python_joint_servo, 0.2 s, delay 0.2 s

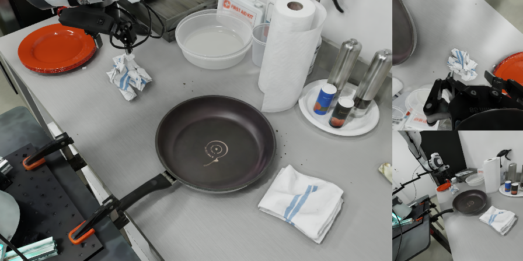R joints 12 35 17 -125 -31 159 26, 475 303 148, 6 3 -100, -48 88 0, 88. Camera 123 -436 750, 42 47 -78, 75 -67 0
arm.servo_j([0.212, 0.610, 0.295, -2.174, -0.543, 2.774, 0.454])
arm.gripper.move(0.088)

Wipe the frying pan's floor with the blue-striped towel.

arm.servo_j([0.182, 0.584, 0.324, -2.192, -0.512, 2.747, 0.416])
